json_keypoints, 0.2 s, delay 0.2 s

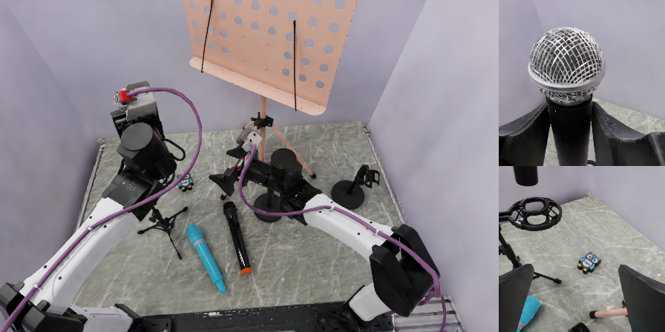R 362 34 298, 51 86 0, 86 -51 0, 87. L 402 228 449, 88 47 7, 48 -87 -12, 38. Camera -84 -25 924, 57 -2 -82, -6 -100 -2
{"right": {"points": [300.2, -68.7, 298.1, 316.0, 61.6, 297.8, 407.5, 6.9, 297.5]}, "left": {"points": [296.9, 171.7, 440.6, 416.3, 203.0, 445.5, 388.4, 253.8, 452.7]}}

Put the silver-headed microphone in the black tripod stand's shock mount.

{"right": {"points": [300.2, -68.7, 298.2, 316.0, 61.6, 298.0, 407.5, 6.9, 297.7]}, "left": {"points": [293.0, 164.4, 431.5, 402.0, 214.1, 444.3, 392.1, 231.4, 445.6]}}
